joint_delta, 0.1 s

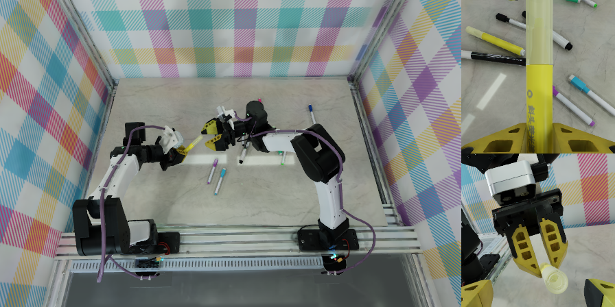R joints 36 121 71 50 -71 14, 309 105 195, -28 96 -1, 93 27 -25, 57. L joints 2 71 43 -30 49 50, 282 187 148, 36 -75 -56, -89 -45 3, 14. Camera -188 32 982, 48 -1 -88, -2 -100 0

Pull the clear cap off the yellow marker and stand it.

R514513514482537509499 L501491485502514503486
